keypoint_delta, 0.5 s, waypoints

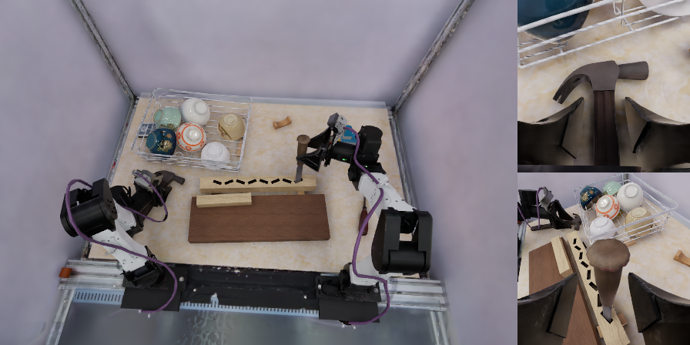R 143 762 470, -92 9 37, 38 19 90, 66. L -360 968 442, 43 30 85, 89 3 -46, 53. Camera 987, 0 89 46, 100 0 0

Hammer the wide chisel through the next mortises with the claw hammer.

R487496510502500508500499499 L502505502491505504498509497
